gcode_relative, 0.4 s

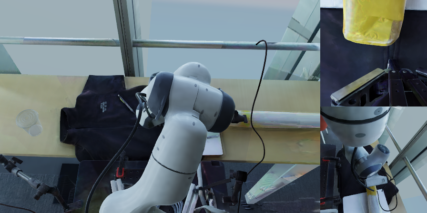R 538 1 40, -2 1 -100, -99 -12 2, 0. Camera -124 -38 1263, 52 3 -85, 5 -100 0

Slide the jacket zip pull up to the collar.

G91 G1 X0.3 Y0.2 Z-0.2 A0.0 B-0.1 C0.0 S0.0
